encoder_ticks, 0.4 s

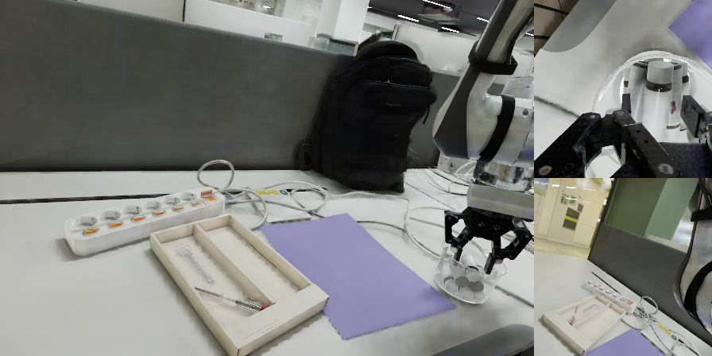R joints -16 26 -22 -139 18 162 -3, 346 -330 62, -7 -6 -100, 77 63 -9, 51. Camera 69 318 382, 80 -47 -37, -44 -88 17
1868,2348,1799,469,2252,3887,2013,51

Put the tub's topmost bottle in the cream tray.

1870,2345,1798,464,2252,3889,2013,10
